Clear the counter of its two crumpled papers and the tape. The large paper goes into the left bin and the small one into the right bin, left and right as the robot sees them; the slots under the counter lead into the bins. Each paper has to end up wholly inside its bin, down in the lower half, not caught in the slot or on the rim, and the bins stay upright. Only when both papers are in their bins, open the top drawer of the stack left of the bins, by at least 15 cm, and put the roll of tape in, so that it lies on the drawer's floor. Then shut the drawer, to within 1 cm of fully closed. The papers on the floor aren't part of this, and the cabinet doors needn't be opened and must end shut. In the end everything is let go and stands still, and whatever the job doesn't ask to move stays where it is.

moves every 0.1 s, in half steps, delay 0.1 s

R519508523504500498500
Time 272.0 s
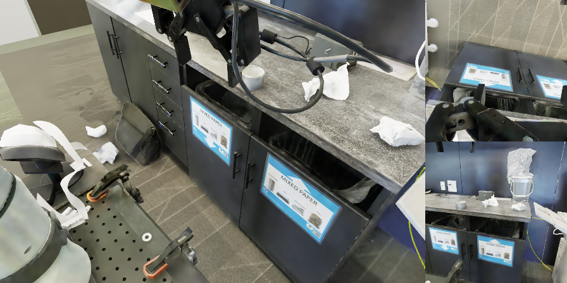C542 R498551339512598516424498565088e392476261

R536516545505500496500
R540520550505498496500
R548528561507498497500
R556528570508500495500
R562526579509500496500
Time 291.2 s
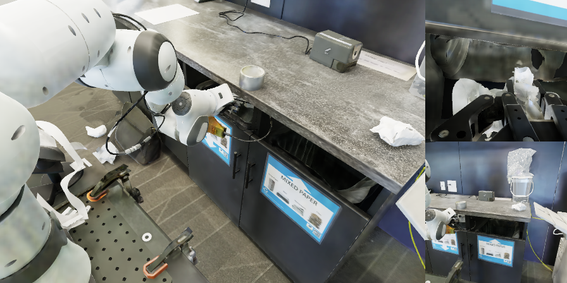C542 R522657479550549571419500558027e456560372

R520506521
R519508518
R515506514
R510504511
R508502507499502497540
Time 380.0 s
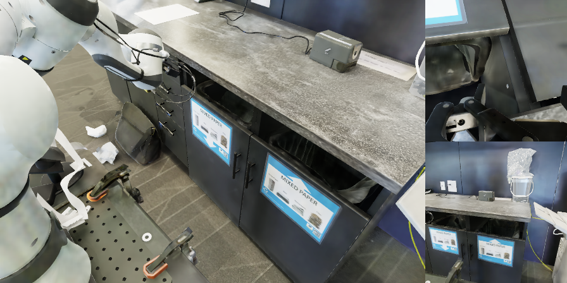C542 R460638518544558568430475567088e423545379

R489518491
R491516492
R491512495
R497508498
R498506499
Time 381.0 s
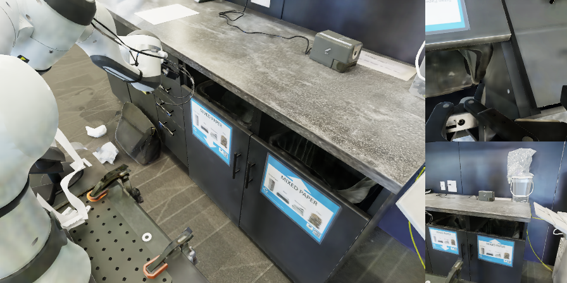C542 R458640517544559568430476567088e422545379

hold
hold
hold
hold
hold
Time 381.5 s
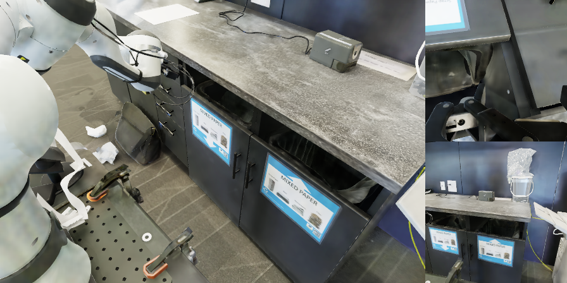C542 R458640517544559568430476567088e422545379

hold
hold
hold
hold
hold
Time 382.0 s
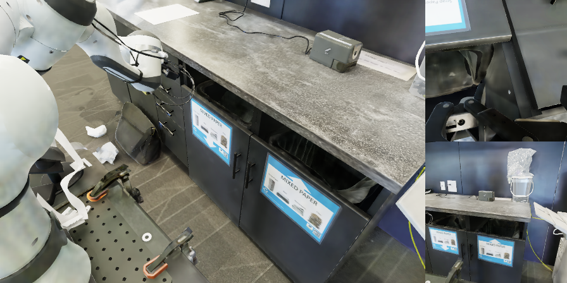C542 R458640516544559568430476567088e422545379

done
